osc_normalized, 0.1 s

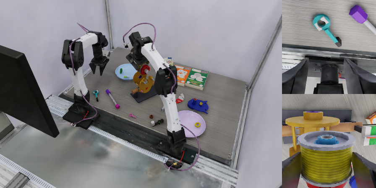R 322 63 242, 47 31 -82, 84 -45 31, 66. L 238 344 151, -1 0 -100, 14 -99 0, 45. Camera -623 -412 1006, 65 33 -69, 45 -89 0

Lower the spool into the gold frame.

[-0.003, 0.000, 0.005, 0.000, 0.000, 0.000, 0.42, -0.002, -0.009, -0.035, -0.023, 0.011, 0.108, 0.00]
